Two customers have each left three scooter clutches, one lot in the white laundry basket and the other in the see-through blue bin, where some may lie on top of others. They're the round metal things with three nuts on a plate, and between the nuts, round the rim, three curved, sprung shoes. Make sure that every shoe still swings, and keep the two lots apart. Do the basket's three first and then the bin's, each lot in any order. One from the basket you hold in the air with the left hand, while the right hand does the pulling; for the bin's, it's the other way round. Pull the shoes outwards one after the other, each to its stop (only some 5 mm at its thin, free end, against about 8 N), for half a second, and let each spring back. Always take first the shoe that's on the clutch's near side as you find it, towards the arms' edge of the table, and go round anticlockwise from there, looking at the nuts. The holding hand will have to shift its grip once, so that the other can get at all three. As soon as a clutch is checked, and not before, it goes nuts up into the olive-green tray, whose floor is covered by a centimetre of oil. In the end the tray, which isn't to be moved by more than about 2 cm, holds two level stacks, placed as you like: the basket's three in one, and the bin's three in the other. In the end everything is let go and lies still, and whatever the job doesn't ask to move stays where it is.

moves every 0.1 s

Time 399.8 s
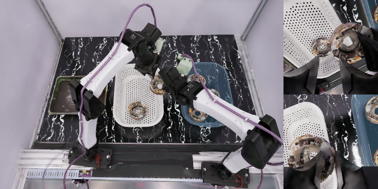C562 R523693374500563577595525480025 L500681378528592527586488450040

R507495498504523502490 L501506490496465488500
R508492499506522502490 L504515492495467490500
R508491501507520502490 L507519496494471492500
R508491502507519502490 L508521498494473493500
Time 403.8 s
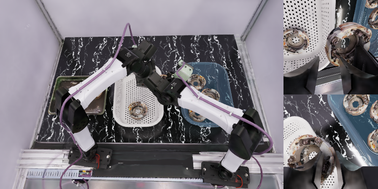C562 R525693371529560574583523449025 L502690372528590533595469504040

L507507508503498498500
L507505510503498497500
L506504509503498498500
L506505508502498498500
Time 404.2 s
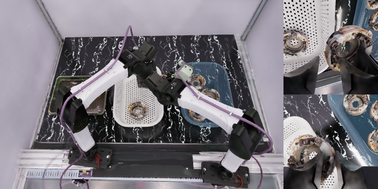C562 R525693371529560574583523449025 L503692373529590534595468504040

L505505508502498498500
L505506508502498498500
L504504507502498498500
L504501506502498498500
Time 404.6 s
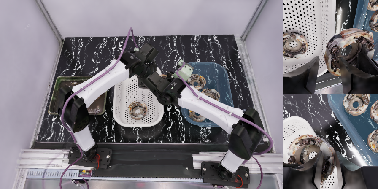C562 R525693371529560574583523449025 L504694374529590534595468504040

L504498506502498498500
L503498505502498498500
L503498505502498499500
L502498505502498499500
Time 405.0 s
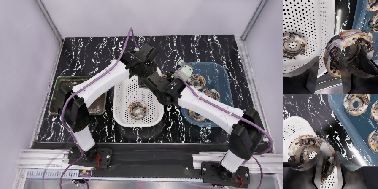C562 R525693371529560574583523449025 L504694374529589534595468504040

L502498504
L501498503
L501499502
hold
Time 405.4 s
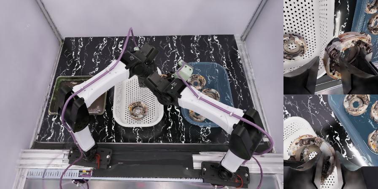C562 R525693371529560575583523449025 L504694375529589536594467505040

hold
hold
hold
L500500500500500500460
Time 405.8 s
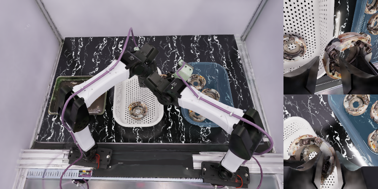C562 R525693371529560575583523449025 L504694375529589536594467505033

L500500500499500500460
L500500500499500500474
L501499500500500499476
R500508497497499498490 L504492501501500497476
R501516494494498497490 L506485502502500494475
R501515495494498497517 L506485502502500494490
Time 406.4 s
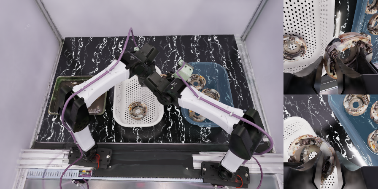C562 R525693371529560575583523449025 L504694375529589536594467505025

R501515495494499497517 L506485502502500495490
R501509491495498497516 L506486503502500495490
R506513482491498493500 L508481504504500493490
R510515473487496488500 L513474506506503490490
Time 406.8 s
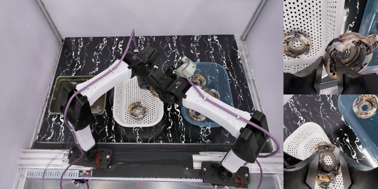C562 R523684373523555580579537452041 L502698374523592533596474507025

R511514466484493485500 L514470507507505488490
R511520469482484481500 L516470509507514489490
R513527475481477479500 L516470510507522490490
R512535486480471477500 L516472512507528491490
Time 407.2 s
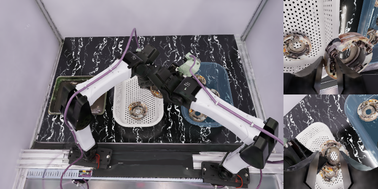C562 R523672369515552584583539461041 L503697374527591531596472497025

R507545494478467477500 L516475516506531492490
R504554502478465477500 L515481517504532495490
R498559504478463478500 L513486514503533496490
R494562497478469480500 L511486507502526496490
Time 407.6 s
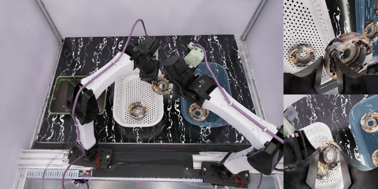C562 R527669374502552585592533478041 L506696380534591525592473472025

R492562495479469482500 L509485502501524495490
R492564494479471483500 L508483500500522495490
R493565494480472484500 L509481502500521494490
R495565493480476485500 L509483502500518494490
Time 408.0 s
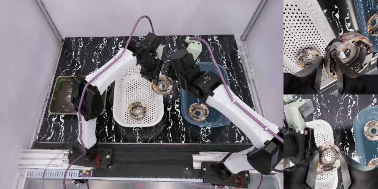C562 R526668378490553584596528494041 L507696381536591520587475456025

R494566491480474486500 L506485501499519495490
R494567490480472487500 L506486499498522496490
R495568491480471487500 L506486499497522496490
R493567488481472488500 L505488497497521495490
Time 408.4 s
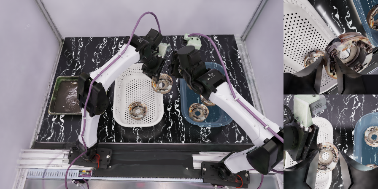C562 R527669381479554582597524509041 L508696384537592515579478443025

R490564485482472489500 L502489494497520496490
R490564483482477490500 L501488490496516496490
R492563482481482490500 L502486490496511495490
R493562482481486491500 L503485490495507494490
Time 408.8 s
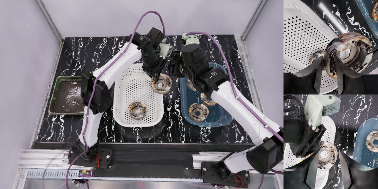C562 R526670382471554579595522520041 L508697384536592511572479434025

R494562482481488491500 L503485490495505493490
R496561483482489491500 L503485490495504493490
R497561483482490491500 L504485491495504493490
R497558484483491491500 L504486492496503494490
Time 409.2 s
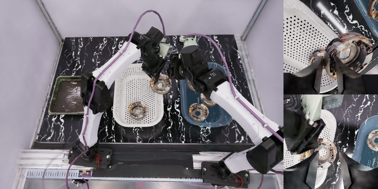C562 R525675380468558575595521524041 L507696384538592509571477433025

R498547487485493493500 L504489493497503495490
R498534490488495495500 L504495493497502496490
R500518492493498497500 L502499494497501498490
R501505495 L501499496
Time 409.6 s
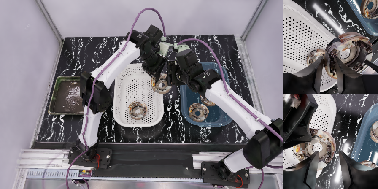C562 R524685378468569565595518527041 L508694383542590506568473432025

R501499498 L500500498
R500497500
R500496500
R500496501
R500496501
R501496501
R501496501
R501496501
R501496501
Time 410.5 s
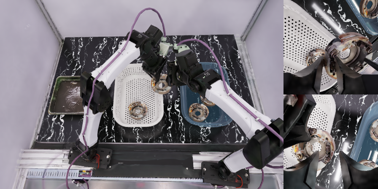C562 R524686377469569565595518527041 L508693382542590505568472432025

R501496501
R501496501
R500496501
R500497500
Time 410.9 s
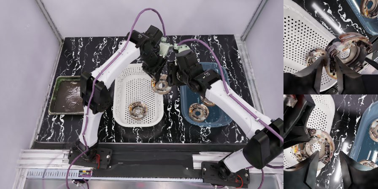C562 R525686377469569565595517526041 L508694382542591505568472432025

R500497500
R499497500
R499499501
hold
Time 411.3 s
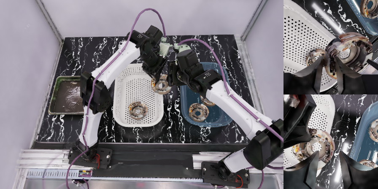C562 R525685377469568566595518526041 L508694382542590505568472432025

hold
R498504502
R497507503
R496511506
R495514508
R495517509
R495519509
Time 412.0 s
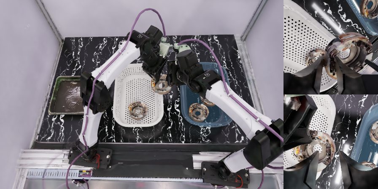C562 R524685378468567567595518526041 L508694382542590505568472432025

R496520508
R496520508
R496520508
R495520509
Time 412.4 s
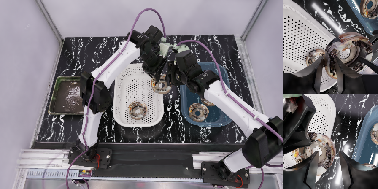C562 R523687380468567567595518526041 L508694382542590505568472433025

R496519507
R496517506
R497515504
R497514504
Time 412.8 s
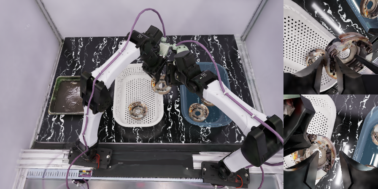C562 R523688380468567567595519526041 L508694382542590505568472433025

R498514503
R498514503
R499513502
R499508501
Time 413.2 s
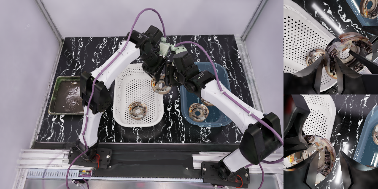C562 R523692381469569566595518526041 L508694382542590505568472433025

R499502501
hold
hold
hold
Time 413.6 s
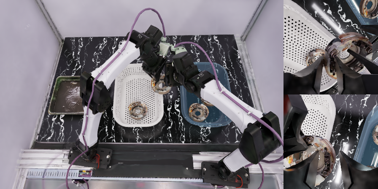C562 R522692381469568566595518526041 L508694382543590505568472432025

hold
R501500499500500500460
R501500499500500499460
R501500499500500499473
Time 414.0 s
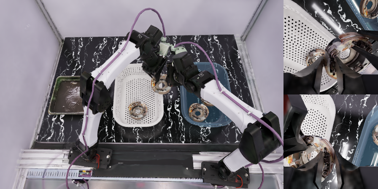C562 R523692381469568566595518526023 L508694382542590506568472432025

R500500499500500500478
R502500501500495499478
R502500503500490499478
R501500505500484499490
R501499507500480499490
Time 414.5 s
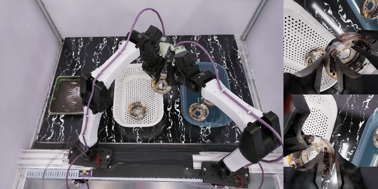C562 R522692382464568564593518533023 L508694382542591506570472434025

R501499506500482499490
R501498504500484498490
R501498502500489499490
R501498501499492498490
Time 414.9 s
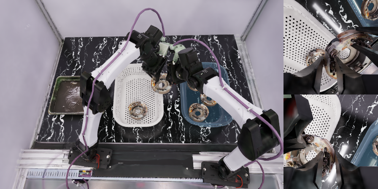C562 R522693384457568560589518543023 L508694383542591507570473434025

R502498500500495498490 L501499498
R502498500500495498490 L500499498
R502498500500496498490 L501499498
R502498500500496498490 L501499498
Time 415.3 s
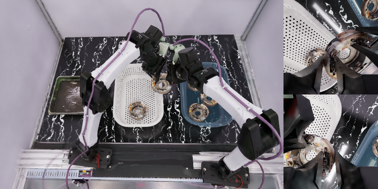C562 R522693384457568559588517545023 L508694383542591507570473434025

R502498500499497499490 L501499498
R502498500 L501499498
R502498499 L501499498
R502498500
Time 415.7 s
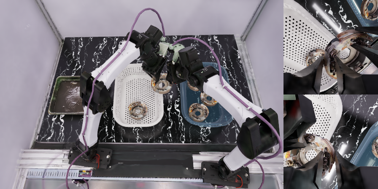C562 R522693384456569557587517546023 L508694383542591506570472434025

R502498500
hold
hold
hold
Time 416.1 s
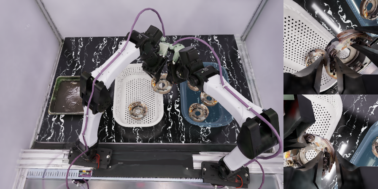C562 R523693384456569557587517547023 L508694382542590506569472434025

hold
R500499498501507500490
R500499496501513500490
R499499493501519501519
R499499491501524501519
R504494490501522502518
